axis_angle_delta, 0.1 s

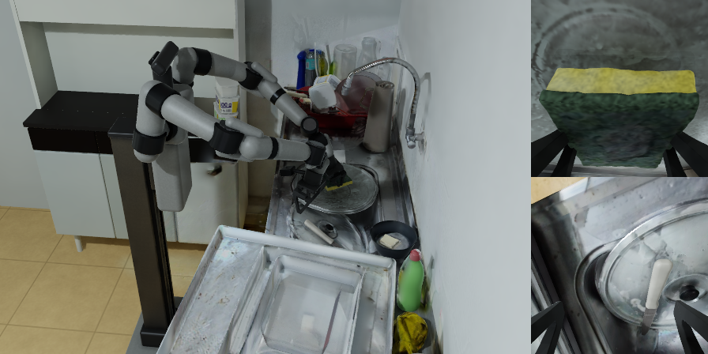R 448 -80 112, -20 -10 -98, 32 93 -16, 89. L 547 201 27, 31 25 -92, -52 85 5, 64. Camera 496 -1528 1208, -10 82 -56, 99 12 0

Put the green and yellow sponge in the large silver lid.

right position: -0.1 0.0 0.0; rotation: 0.51 -0.18 0.84 0.5; gripper: 9.0
left position: 0.1 0.0 -1.2; rotation: -0.58 -0.78 -0.23 0.5; gripper: 2.3
